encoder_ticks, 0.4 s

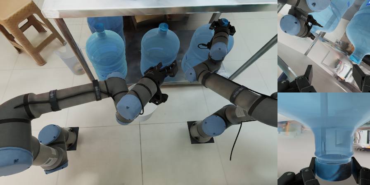R joints -63 -81 -127 11 37 -168, 568 -580 564, 88 -44 -17, 45 89 0, 56. L joints -163 -99 -90 -11 124 130, 218 -176 650, 76 -59 -28, 35 73 -58, 67. Camera -167 -26 1181, 43 -2 -90, -5 -100 0
1329,1132,606,2171,2474,142,56,191,920,1027,1923,3455,3530,67

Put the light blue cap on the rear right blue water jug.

1329,1130,603,2167,2474,148,78,191,920,1027,1923,3455,3530,68
